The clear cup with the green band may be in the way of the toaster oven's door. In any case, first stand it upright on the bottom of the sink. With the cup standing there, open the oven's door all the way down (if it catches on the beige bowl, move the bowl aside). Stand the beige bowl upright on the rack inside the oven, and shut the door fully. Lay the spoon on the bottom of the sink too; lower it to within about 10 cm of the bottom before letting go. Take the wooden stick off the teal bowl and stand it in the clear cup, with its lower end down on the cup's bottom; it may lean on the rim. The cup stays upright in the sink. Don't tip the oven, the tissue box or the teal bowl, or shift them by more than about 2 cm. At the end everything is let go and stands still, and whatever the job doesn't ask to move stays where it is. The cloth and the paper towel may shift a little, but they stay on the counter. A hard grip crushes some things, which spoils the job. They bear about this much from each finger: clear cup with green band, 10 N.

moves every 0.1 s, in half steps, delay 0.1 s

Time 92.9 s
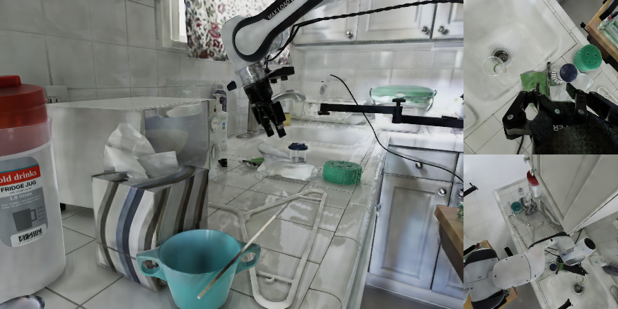C513 R534540480543590500534484407066e592436408

R477510501488512496500
R478506496488510499500
R481504492490506503500
R484500488492504504500
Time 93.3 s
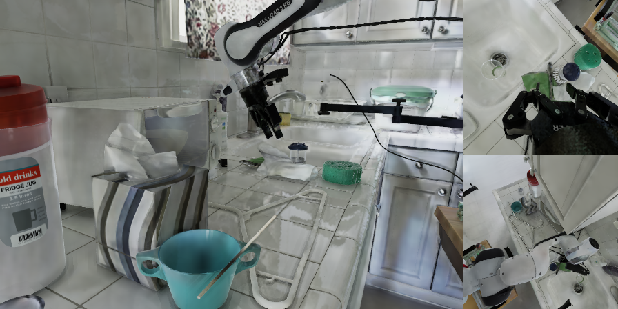C513 R533542482547588497528482406066e588443410

R487496483491502506500
R488494482491502506500
R490494480491502506500
R493494485492502504500
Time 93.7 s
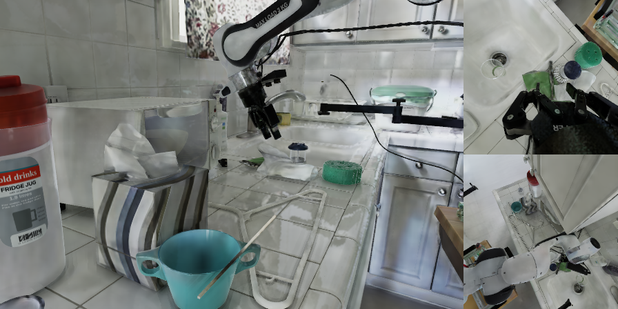C513 R532542482546589496528481406066e588445411

R497496490493500503500
R499498494
hold
hold
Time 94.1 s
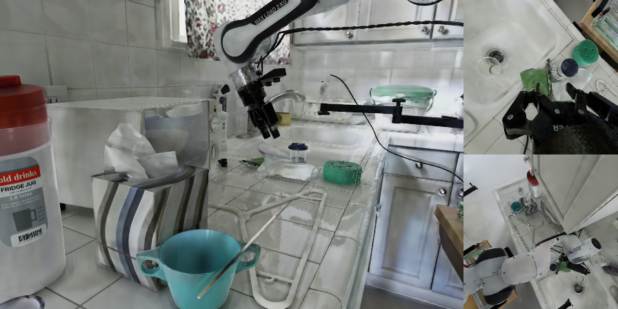C513 R531542480545589493527479406066e588445411

hold
hold
R502500501500500500460
R502500501500500500460
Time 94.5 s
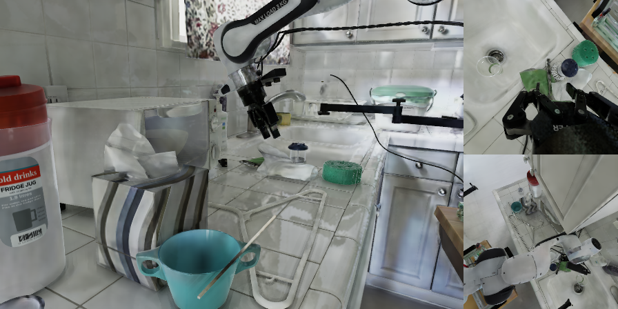C513 R531542480545589493528479406062e588445411

R502500501500500500460
R503502500500500500470
R514528498500502507478
R522550496501502513487
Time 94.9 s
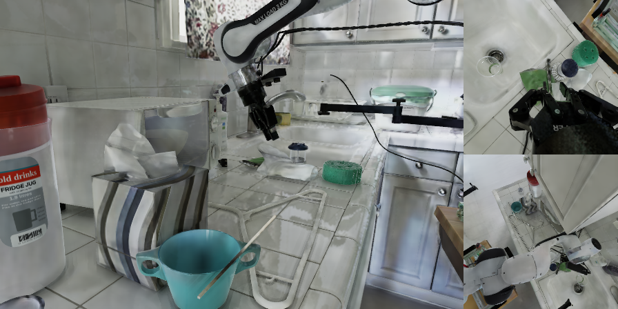C513 R531542480545589493527479406027e588444411

R531566495503502517500
R530548492502502514500
R531536485502502511500
R523524482502502511500
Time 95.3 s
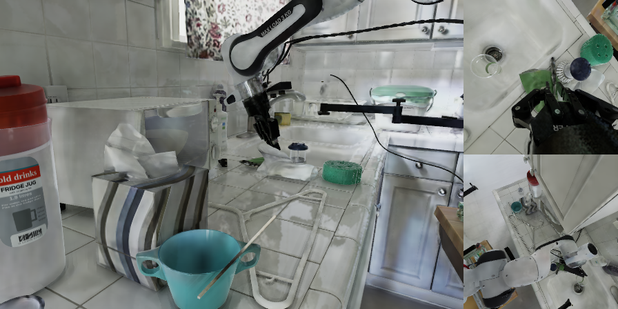C513 R535552482540591492527480406022e590443412

R518520481502502511500
R517518480502502511500
R516514482501500508500
R515510483503500507500
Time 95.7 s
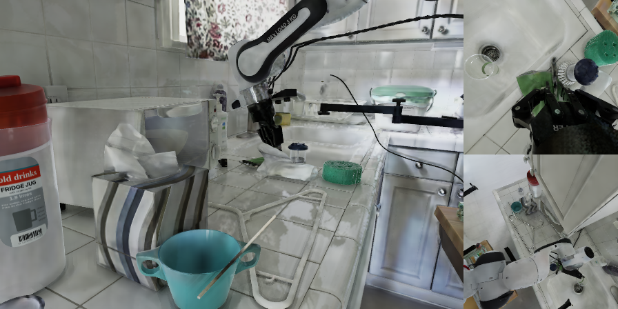C513 R537556481537593492527481406022e591442412

R511508485
R511510485
R509510487
R511512488
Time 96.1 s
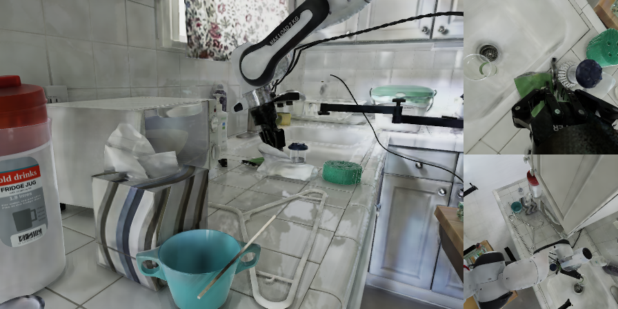C513 R538558480536593492528481406022e592441412

R509512487
R509510487
R508510489
R508510489
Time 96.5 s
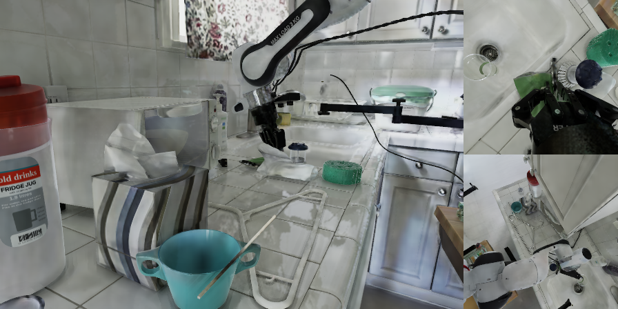C513 R538558480536593492528481406022e592441412

R508510489
R508510489
R508510489
R508510489
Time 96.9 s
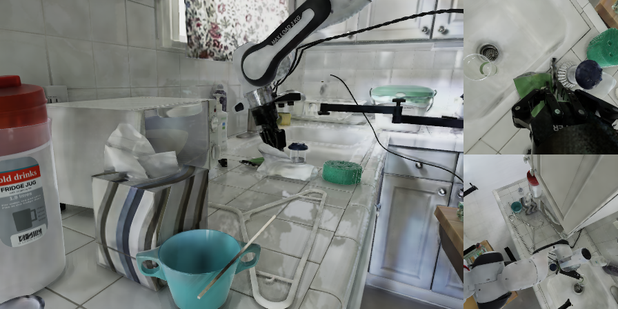C513 R538558480535593493528482406022e593440412

R507510490
R506508492
R505506494
R503504492
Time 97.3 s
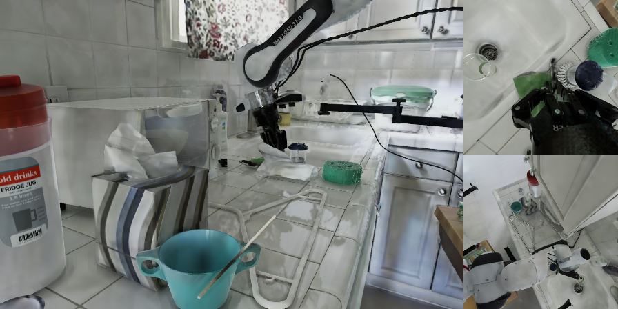C513 R538559480535593493529482406022e593439412

R503504492
R502504494
R502504494
R502504494
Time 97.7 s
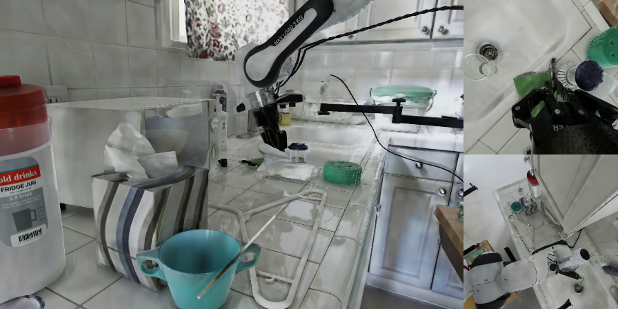C513 R538559479534594493528483406022e593439412

R504504495
R504504495
R504504495
R503494492
R503484492
R503484492
R502484494
R501490496
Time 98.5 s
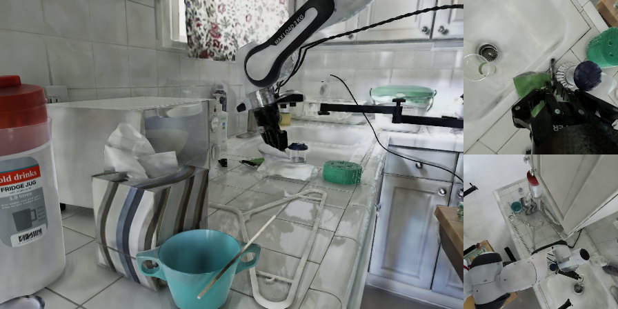C513 R539559479534594493528483406022e594438411

R500496497
R501500498
R500506500
R500506500
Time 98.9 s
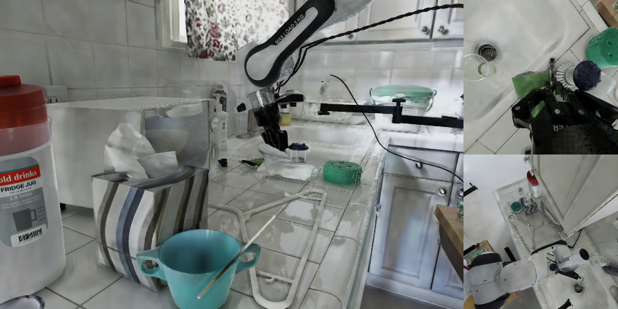C513 R539559478534594493528483406022e594438411

R500504500
R500504500
R500504500
R500504500
R500504500
R500504500
R500504500
R499504502
R499504502
R499504502
R499504502
R499504502
R499504502
R499504502
R499504502
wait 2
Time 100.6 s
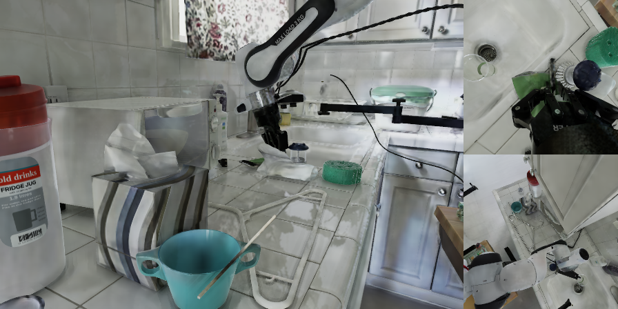C513 R539559478535594493528483406022e594438411

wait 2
R499504502500500500477
R499502502500500500477
R499502502498500499480
R500502503498500499486
